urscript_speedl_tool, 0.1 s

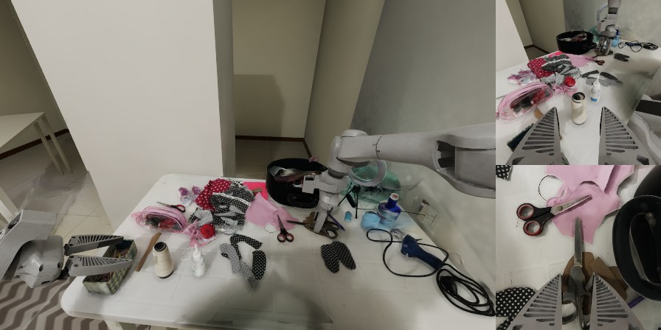R 280 597 577, -8 100 2, 27 1 96, 54. L -317 445 332, 63 57 52, 64 0 -77, 79. Base. Camera 616, 1 50 87, 100 -1 0

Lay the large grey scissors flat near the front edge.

speedl(in_tool([0.000, 0.000, 0.000, 0.00, 0.00, 0.00]), a=5) # right
rq_move(144) # right
speedl(in_tool([0.000, 0.000, 0.000, 0.00, 0.00, 0.00]), a=5) # left
rq_move(84) # left
set_base([0.000, 0.000, 0.00])
